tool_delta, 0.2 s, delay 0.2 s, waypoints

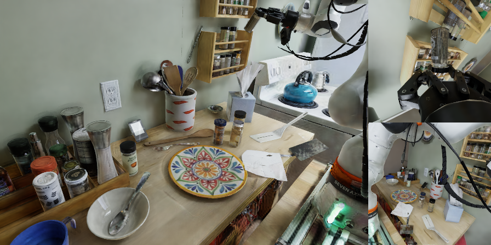R 366 -43 1102, -96 -19 21, -27 34 -90, 50. Camera 467, 2 46 89, 100 -3 0

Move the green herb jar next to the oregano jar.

R527511509489490499460
